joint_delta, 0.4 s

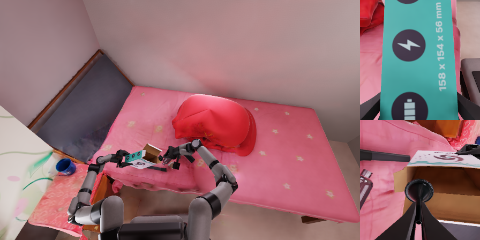R joints -40 35 -43 -85 -61 -61 -16, 451 -5 190, 1 76 -64, -9 64 76, 6. L joints -10 50 -12 -80 29 -22 -85, 453 225 144, 5 -93 -37, -100 -2 -7, 57. Camera -41 -69 1214, 62 -3 -79, -3 -100 2

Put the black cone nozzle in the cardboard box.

R522475526520467487549496 L500500500500500500500496
